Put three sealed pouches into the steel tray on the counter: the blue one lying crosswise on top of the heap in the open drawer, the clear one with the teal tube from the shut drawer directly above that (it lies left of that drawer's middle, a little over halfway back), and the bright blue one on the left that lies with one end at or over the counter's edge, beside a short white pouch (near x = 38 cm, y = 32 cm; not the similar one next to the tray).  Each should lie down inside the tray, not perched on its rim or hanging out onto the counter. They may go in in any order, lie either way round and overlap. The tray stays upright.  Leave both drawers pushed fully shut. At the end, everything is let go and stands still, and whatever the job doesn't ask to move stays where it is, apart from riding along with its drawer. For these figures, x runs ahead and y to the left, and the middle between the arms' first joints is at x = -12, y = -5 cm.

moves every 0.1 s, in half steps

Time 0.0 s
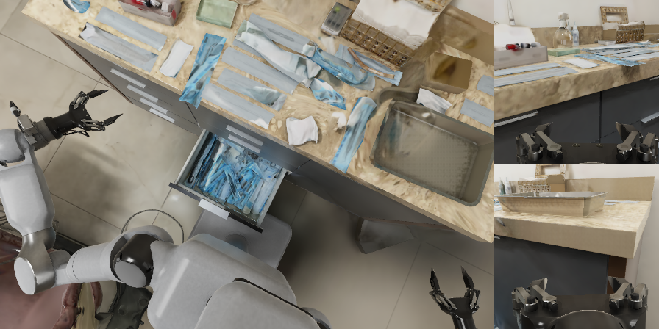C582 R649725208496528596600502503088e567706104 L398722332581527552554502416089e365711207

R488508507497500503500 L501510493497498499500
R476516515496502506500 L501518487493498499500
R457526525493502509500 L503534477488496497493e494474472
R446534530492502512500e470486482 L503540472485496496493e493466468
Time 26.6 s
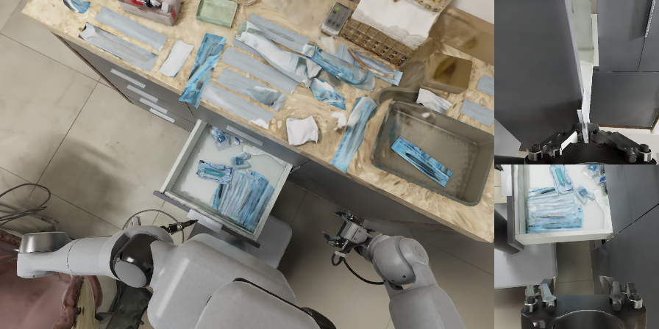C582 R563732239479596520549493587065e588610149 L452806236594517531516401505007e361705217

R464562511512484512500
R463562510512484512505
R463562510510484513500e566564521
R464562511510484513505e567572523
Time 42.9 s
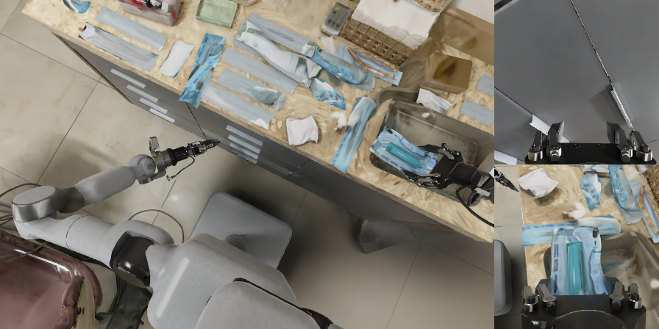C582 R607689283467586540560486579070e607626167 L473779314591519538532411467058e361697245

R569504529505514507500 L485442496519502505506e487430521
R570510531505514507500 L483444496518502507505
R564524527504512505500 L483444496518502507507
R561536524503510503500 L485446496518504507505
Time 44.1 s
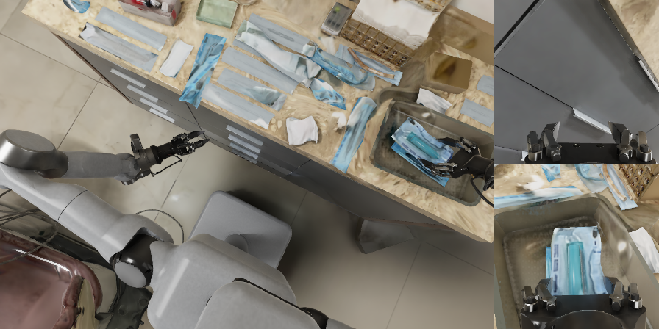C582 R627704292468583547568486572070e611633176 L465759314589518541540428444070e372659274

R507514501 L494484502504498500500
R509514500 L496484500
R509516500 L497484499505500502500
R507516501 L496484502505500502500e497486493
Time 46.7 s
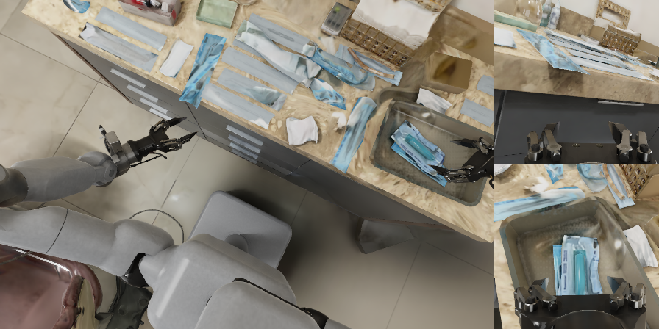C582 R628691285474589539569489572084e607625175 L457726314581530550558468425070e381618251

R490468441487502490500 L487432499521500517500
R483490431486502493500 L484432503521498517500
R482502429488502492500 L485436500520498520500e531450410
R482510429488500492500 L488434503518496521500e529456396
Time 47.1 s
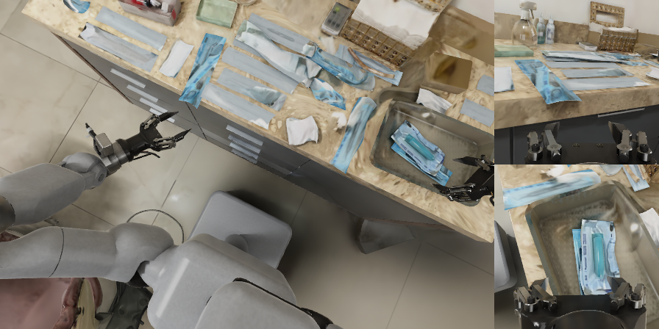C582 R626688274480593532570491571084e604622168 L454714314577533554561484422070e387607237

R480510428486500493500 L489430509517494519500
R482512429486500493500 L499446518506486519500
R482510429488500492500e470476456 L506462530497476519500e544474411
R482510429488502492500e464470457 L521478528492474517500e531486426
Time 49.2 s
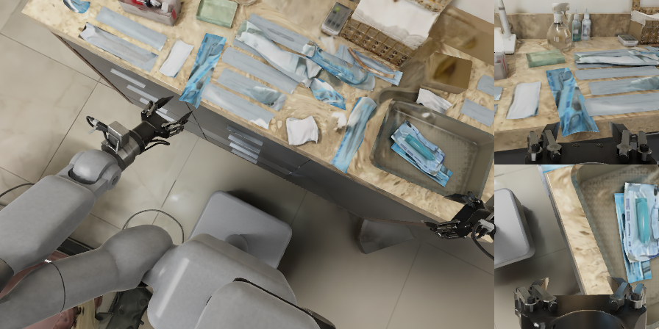C582 R621692249490598517570495571084e595616152 L455703324552550570581497442070e393602210

R492508456492502497500e470476480 L511508519485486511500
R486510443489500496500e460470478 L512510528483480512500
R490508443491500493500 L515508529484482513500
R490508452491500495500 L515508524486486513500
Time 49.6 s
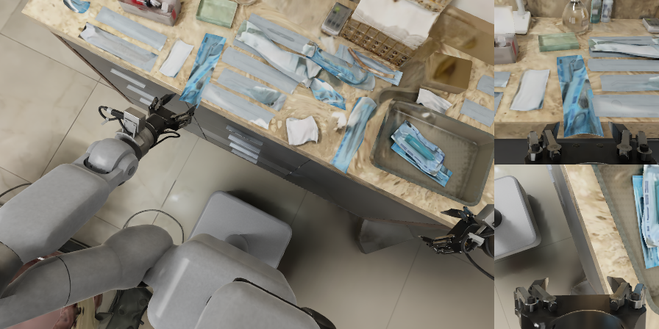C582 R619694239493599511570497571084e590613148 L456705328538562569589497454070e398598216

R492508462492500497500 L511504521489488509500
R495504478 L507502512493494505500
R494504481e479484496 L506500513496496506500
R495502478497502499500e476482495 L501502513495492504500
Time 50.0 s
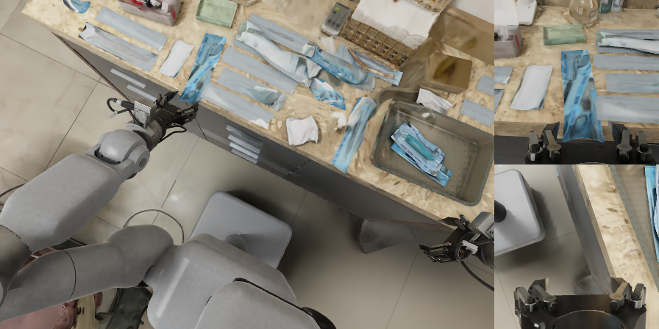C582 R618694234494600508571498571084e587611145 L458706330531567567592498460070e401596220

R498502479 L504500514495494504500
R497504484497500497500 L504500509495496504500
R497504484 L503500512495494504500e493504518
R495502485497500499500 L502500510495494504500e486506519
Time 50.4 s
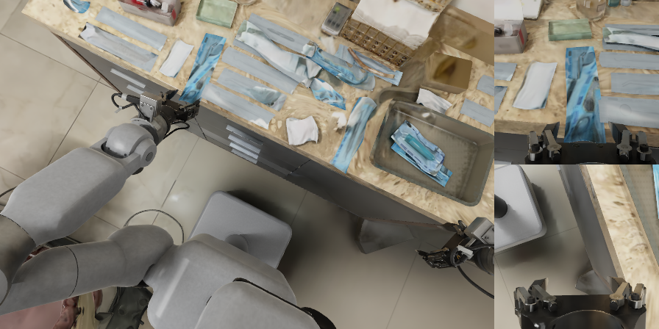C582 R617695230496600506571499571084e584610144 L458707332526571565593499464070e403595223

R496502486 L508500509496496502500
R497502488497500499500e488490503 L504500509
R499502494e492490506 L502500506
Le492504506
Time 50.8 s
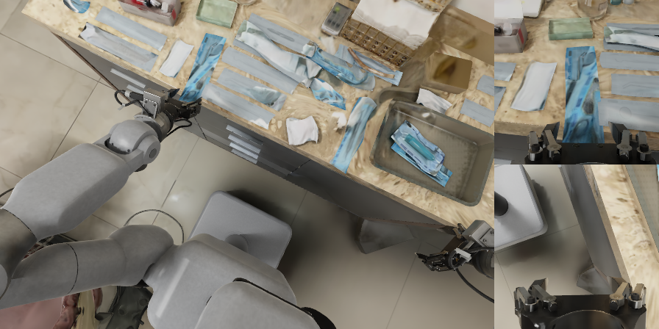C582 R617695229497600505571499570084e582609143 L459707333524572565594499465070e402595225

Le491506504
L502496504
L502496504
hold
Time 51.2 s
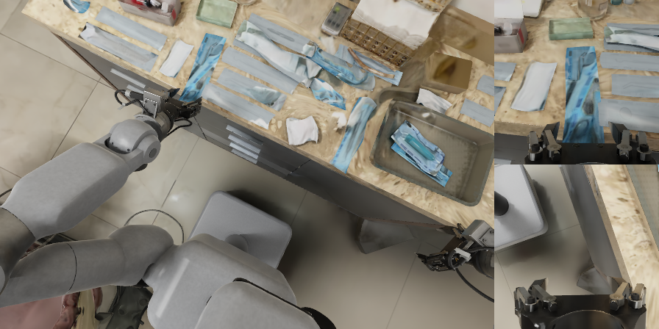C582 R617695229496600505571499570084e583609143 L459707333525572565594499465070e401596226

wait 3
L500506500
L499512498500498500500
L500512496
L501516493e476514515
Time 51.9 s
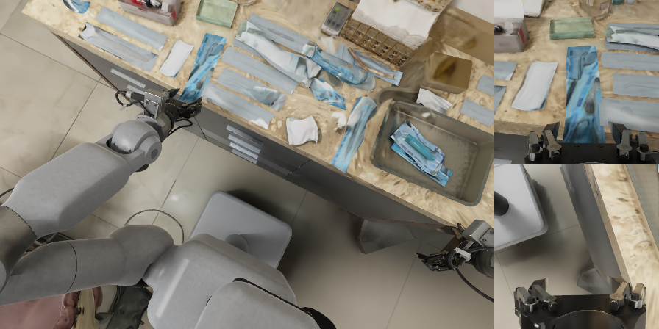C582 R617695229496600505571499570084e583609143 L458708333524572566594500466070e401596227

L502518495e469518520
L507514495
L505512496
L501516497
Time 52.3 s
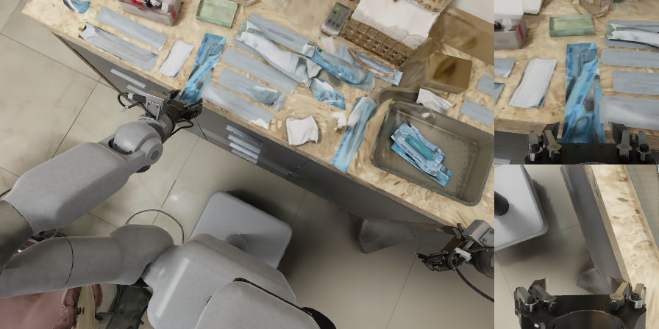C582 R617695229496600505571499570084e583609143 L459710333524572566594499466070e397598230

L500514496e476516515
L500516496e470520517
L505516496
L503512497
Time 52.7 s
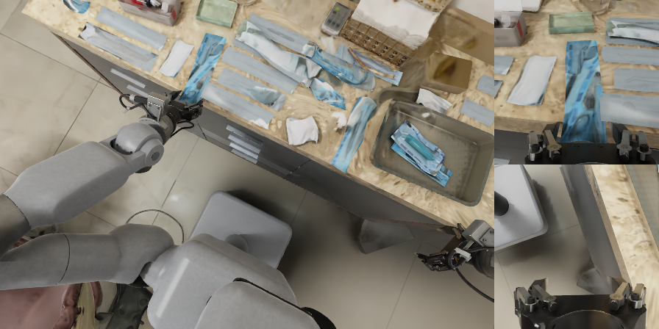C582 R617695229496600505571499570084e583609143 L459712333524571566594499466070e394601233

L499516494
L500500500500500500500
L500500500
hold
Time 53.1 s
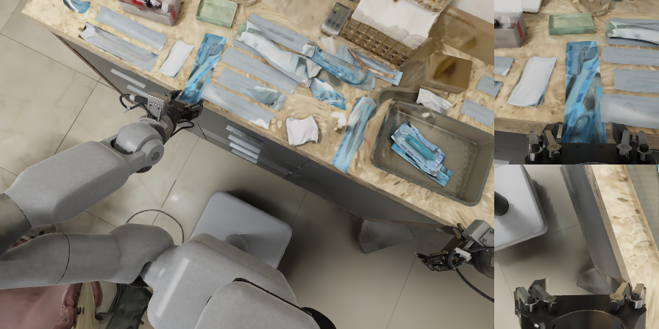C582 R617695229496600505571499570084e583609143 L459712334524571566594500466070e394601233

hold
L499502498500500500494
L499504498500500500494
L500502500500500500488
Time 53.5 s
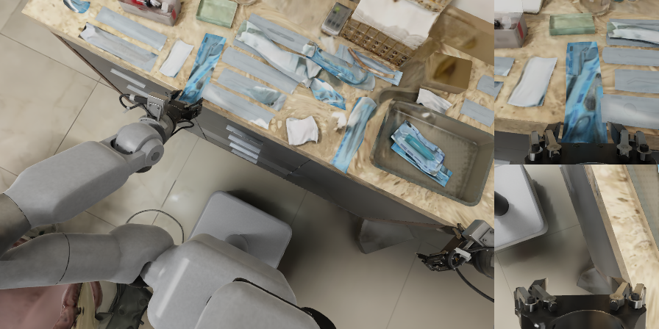C582 R617695229496600505571499570084e583609143 L459712334524571566594500466065e394601233

L501504497500500500488
L501504497500500500488
L503504497500500500488
L503504497498500501488
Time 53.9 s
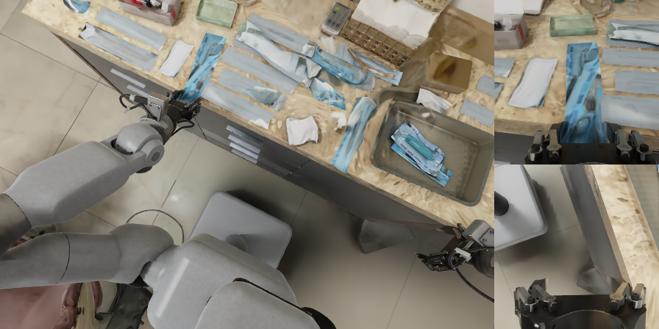C582 R617695229496600505571499570084e583609143 L459712334524570567594500467056e394601233

L500504496497502499494
L500504496497502499494e492506501
L500504496500500500494
L501504497500500500504
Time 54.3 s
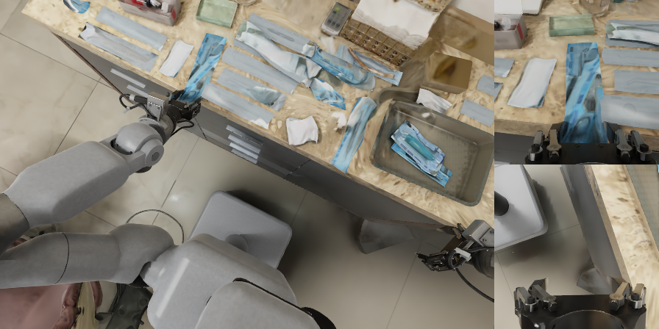C582 R617695229496600505571499570084e583609143 L459712334524570567594500466056e393601233

L501504497
L501504497
L501504497
L495500498
L491498500
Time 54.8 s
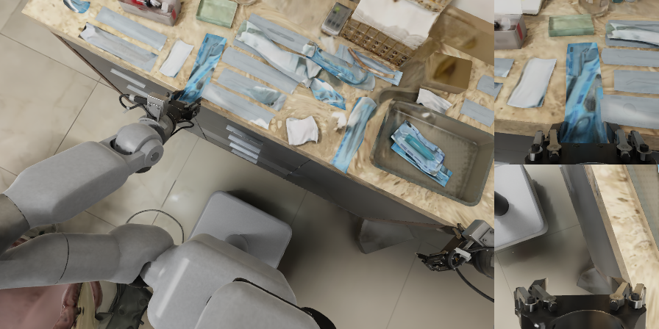C582 R617695229496600505571499570084e583609143 L459712334525570567594500466056e393601232

L488482503
L485468505
L489442509e485508454
L492428512e482510449
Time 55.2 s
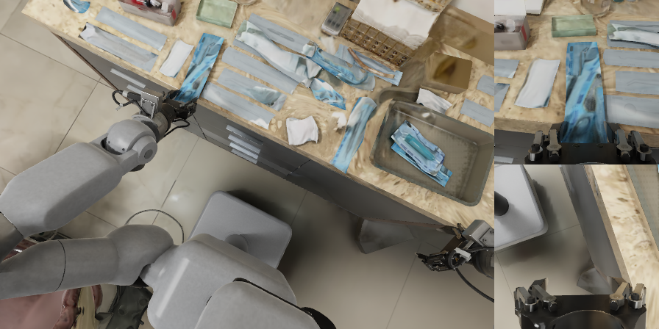C582 R617695229496600505571499570084e583609143 L457707333524572565594499466056e392602227

L499444513
L498472512
L498490505
L498492505
L498492505
L498492505
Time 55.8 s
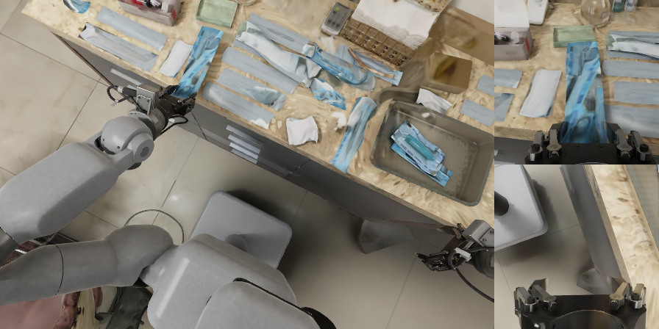C582 R617695229496600505571499570084e583609143 L457702334525571566594499466056e390603223

L498494505
L499496503
hold
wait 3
L516498497501506497500
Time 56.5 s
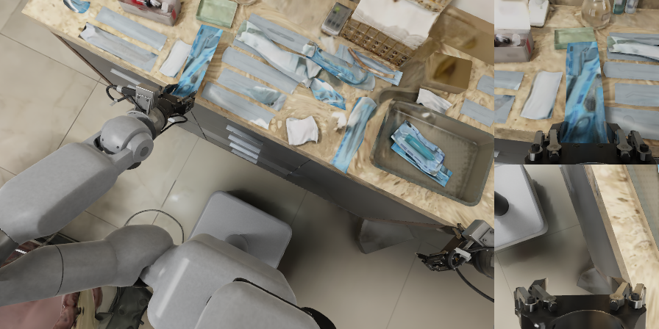C582 R617695229496600505571499570084e583609143 L457701334525571566594499465056e390603223

L532494493502514495500
L553494486505524491500
L564494481504530489500
L570494476503532488500
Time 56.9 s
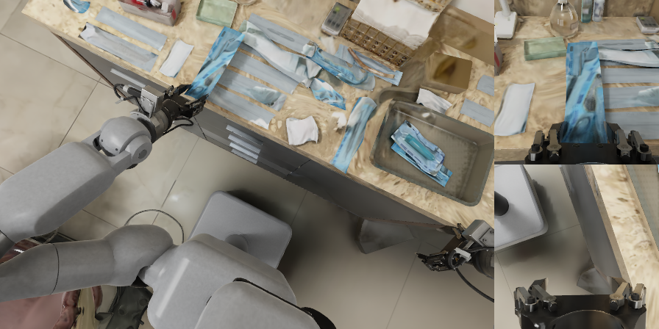C582 R617695229496600505571499570084e583609143 L468700332541566563586496449056e385607224

L567492479505532487500
L566492482505530487500e463536531
L566492482505530487500
L571490482505532487500
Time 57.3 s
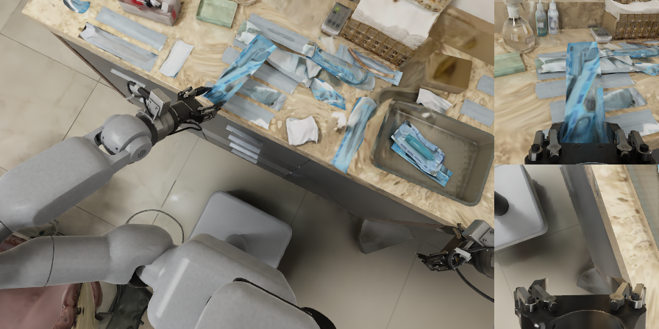C582 R617695229496600505571499570084e583609143 L482697328560559554571492430056e379613230

L569492483506532489500
L569492483506532489500
L568492481503532488500
L569492483503532488500
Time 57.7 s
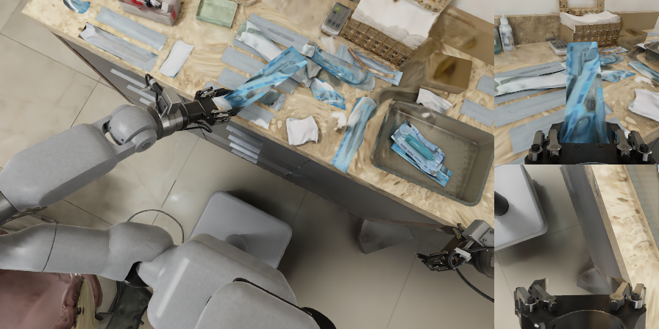C582 R617695229496600505571499570084e583609143 L496695324576552540551490415056e376619241

L567490484505530487500
L569490483505530487500
L568492481504532489500
L567492484504530489500
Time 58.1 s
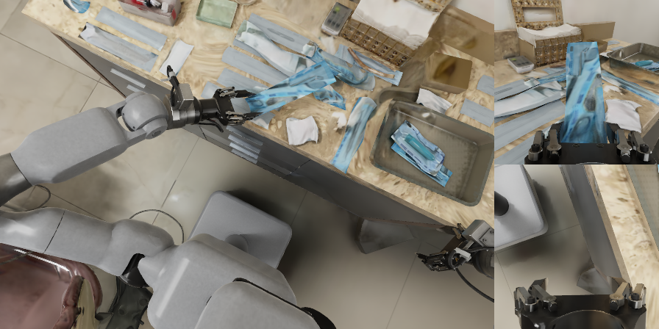C582 R617695229496600505571499570084e583609143 L510693320587544523530491405056e376626254

L568492486504530489500e517530573
L569494483505528491500e529518572
L568494486503526492500
L568496481505526496500
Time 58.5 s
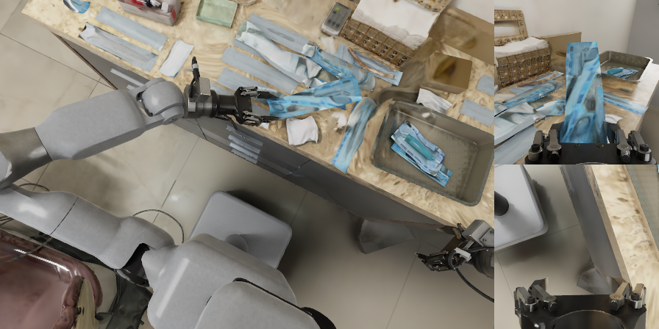C582 R617695229496600505571499570084e583609143 L523691316592538506510493401056e383627268

L567498484506524498500
L568498481504524498500
L567500484502522499500
L568498486503520501500
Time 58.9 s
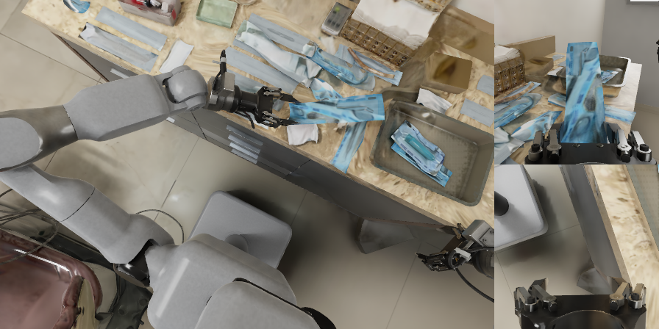C582 R617695229496600505571499570084e583609143 L537690312593537492493497400056e396623278

L569498483503518503500e565494544
L569498483503516503500e563496540
L568500481503516503500
L571500482504514505500
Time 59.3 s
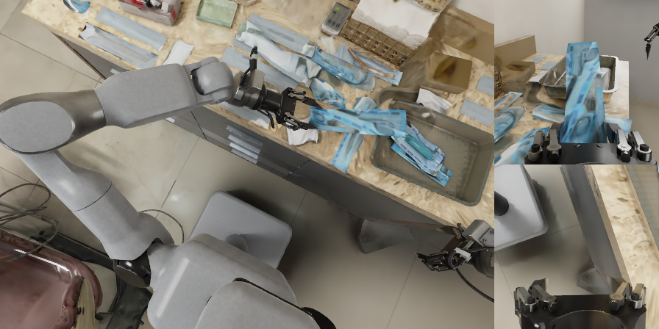C582 R617695229496600505571499570084e583609143 L550690308590539482481499402056e410620285

L571498482505514507500
L568500481504512509500
L567500484502510510500
L569500483502508510500
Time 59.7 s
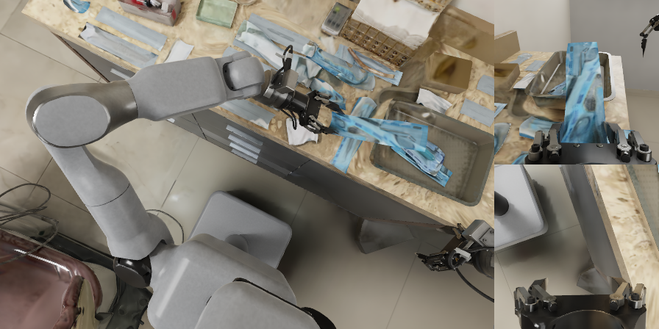C582 R617695229496600505571499571084e583609143 L564690304586546476473501404056e425617288

L570502485505508511500
L568502481506508513500e571496508
L571500482504506514500e570498505
L571500482504504514500
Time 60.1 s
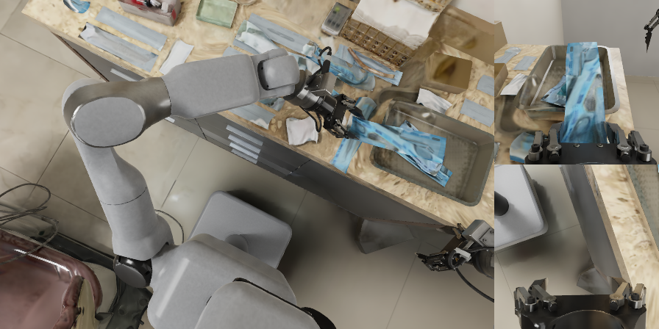C582 R617695229496600505571499571084e583609143 L578691301579555474468501405056e440615289

L570500480504504514500
L568500481504506514500
L571500482504506514500e571516504
L572500484506504513500e570524506
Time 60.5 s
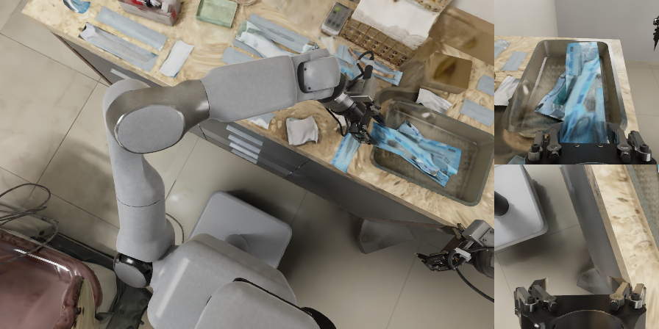C582 R617695229496600505571499571084e583609143 L591691297572564473464500407056e456616287

L573498481503504512500
L568508481503504512500
L565518485505504511500e574534500
L548534486503504507500e550544515
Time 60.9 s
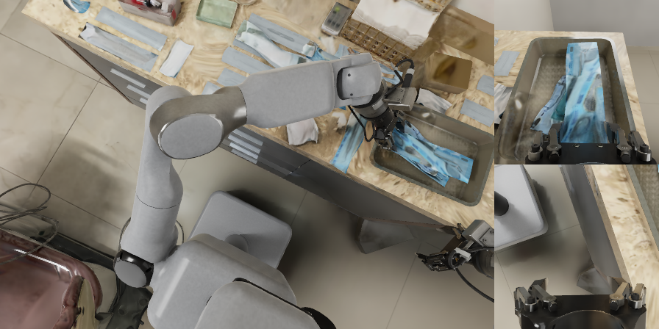C582 R617695229496600505571499571084e583609143 L603694293565571473461501408056e470620287

L533538486499502503500
L520540491
L511522495
L506520498e501524517
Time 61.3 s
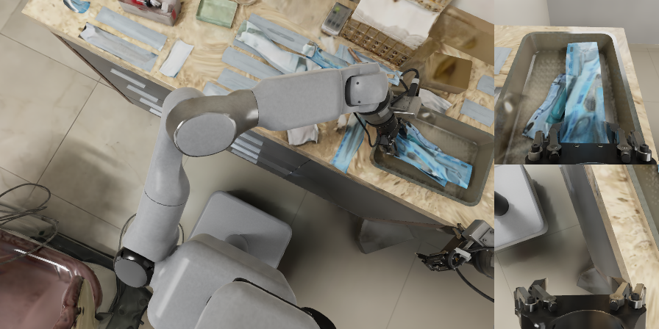C582 R617695229496600505571499571084e583609143 L607700291564572473460500408056e475625289

L503520501e496528521
L501522497
L500520496
L499518498
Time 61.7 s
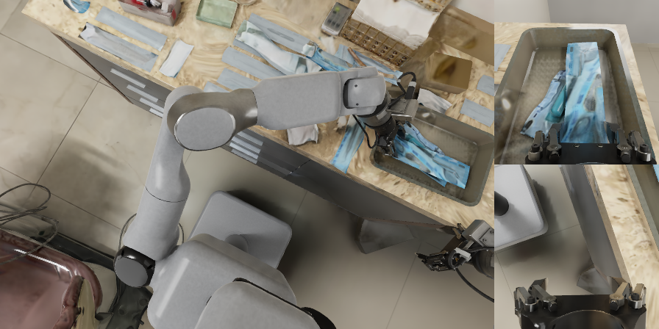C582 R617695229496600505571499571084e583609143 L608703291564572473460500408056e474628291

L499518498e498522516
L499518498e496524517
L500516496
L499510498
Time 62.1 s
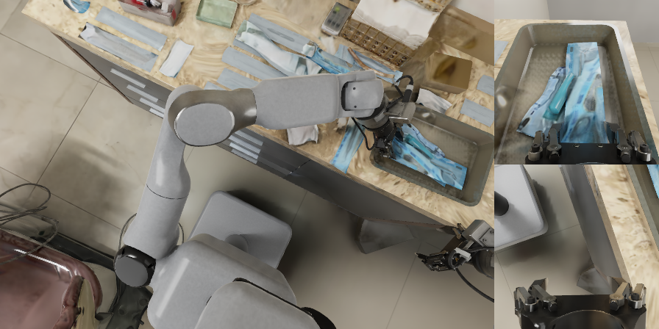C582 R617695229496600505571499571084e583609143 L608707291564572472460500408056e474631293

L498504501
hold
hold
L498500501499500503517
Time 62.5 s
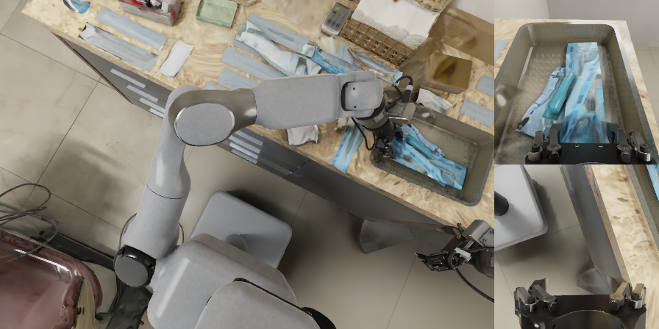C582 R617695229496600505571499571084e583609143 L608707291564572472460500408057e474631293

L498500501501500502517
L501500502500500500513
L501500497
L494476501
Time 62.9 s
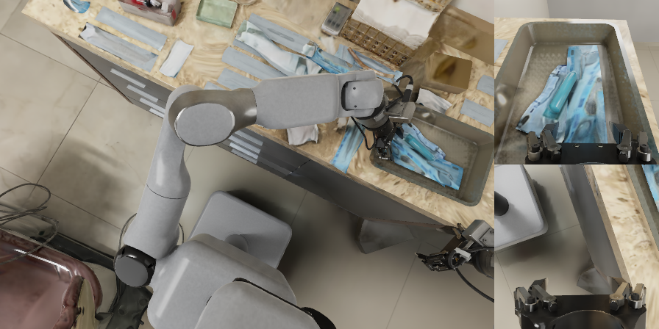C582 R617695229496600505571499571084e583609143 L608707291564572472460500408072e474631293

L485452506e479488502
L469418514e458470499
L455400513
L440400507
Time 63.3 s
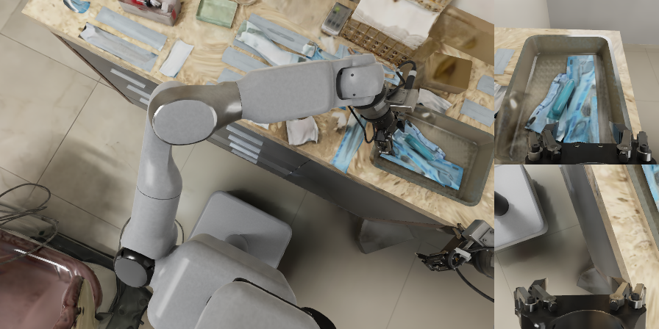C582 R617695229496600505571499571084e583609143 L600692292563572472460499408072e466625292

L428408501
L421416499
L421416499
L454450498e458462474
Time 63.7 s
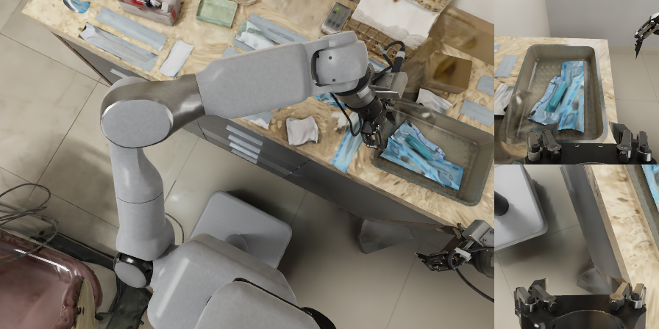C582 R617695229496600505571499571084e583609143 L586675293564572472460499408072e452617290

L485482500e488476481
L497506497
L498502496
hold
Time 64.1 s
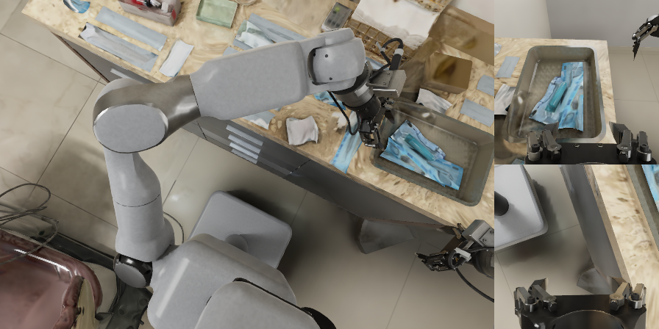C582 R617695229496600505571499571084e583609143 L585674293564572472460499408072e451615288

hold
hold
hold
hold
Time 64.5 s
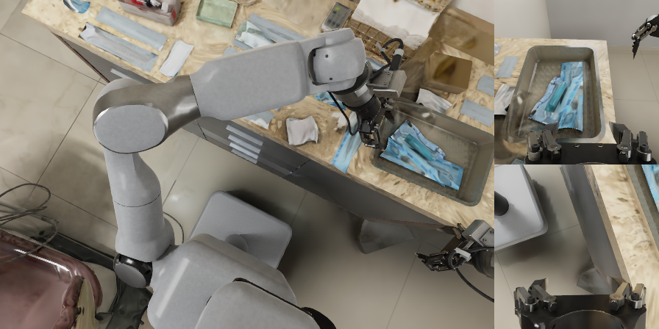C582 R617695229496600505571499571084e583609143 L585674292564572472460499408072e451615288

hold
hold
hold
hold
